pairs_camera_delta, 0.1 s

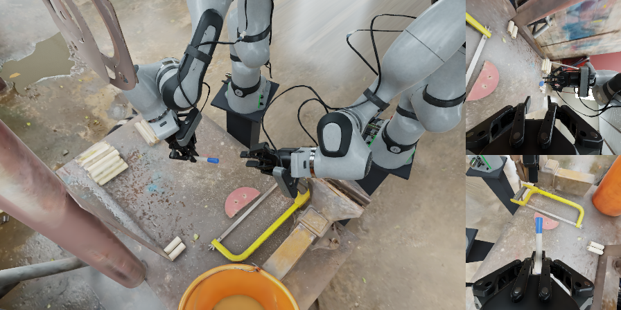R -130 6 1087, 40 61 68, -36 79 -50, 18. L 43 13 1005, -85 -3 53, -40 -63 -67, 43. Camera 1100, 0 -53 -85

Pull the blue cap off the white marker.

R: position x=-4 y=-1 z=+1 rotation rx=+0.8 ry=-0.4 rz=+0.1 grip=-18 | L: position x=-52 y=+12 z=+26 rotation rx=+3.0 ry=-3.0 rz=+2.3 grip=+1
